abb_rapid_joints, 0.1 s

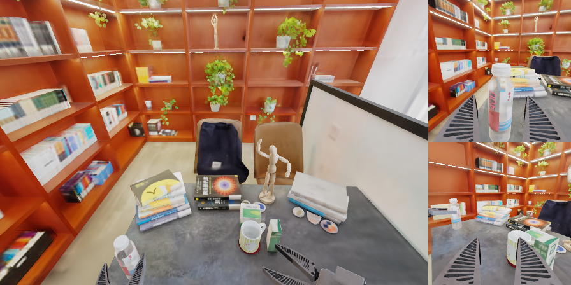R joints -104 -68 -9 -106 36 41 13, 322 -148 148, 65 74 -20, 75 -66 0, 76. L joints 112 13 7 -113 -6 -30 26, 322 308 126, 95 25 -18, 26 -97 0, 100. Base. Camera 49 25 716, 86 1 -50, 0 -100 -1
T_ROB_R: MoveAbsJ [-104.4,-68.2,-9.4,-106.5,36.4,41.2,13.5], vmax, fine, tool0;
T_ROB_R: g_MoveTo 76.0;
T_ROB_L: MoveAbsJ [111.6,12.9,7.1,-113.2,-5.7,-30.4,26.3], vmax, fine, tool0;
T_ROB_L: g_MoveTo 99.8;
Set_base [0.0,0.0,0.0];

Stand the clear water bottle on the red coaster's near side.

T_ROB_R: g_MoveTo 78.1;
T_ROB_L: MoveAbsJ [110.2,13.1,6.8,-113.1,-6.3,-29.1,26.0], vmax, fine, tool0;
T_ROB_L: g_MoveTo 100.0;
Set_base [-0.1,0.0,0.0];
